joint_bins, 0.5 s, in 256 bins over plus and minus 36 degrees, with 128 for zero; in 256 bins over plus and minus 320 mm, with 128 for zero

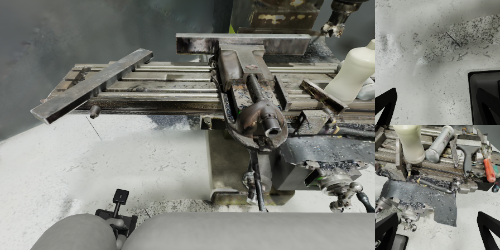R joints -75 133 -75 -100 74 8 -57, 261 -560 200, 80 17 -57, 22 -98 1, 89. L joints 52 31 13 -132 2 47 -3, 279 308 -360, 47 16 -87, -9 -97 -23, 89. Torso joints 700. Base. Camera 63 61 362, 69 0 -72, 0 -100 1

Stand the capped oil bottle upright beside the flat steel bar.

128 128 128 128 128 128 128 252 128 128 128 128 128 128 128 253 128 138 131 128
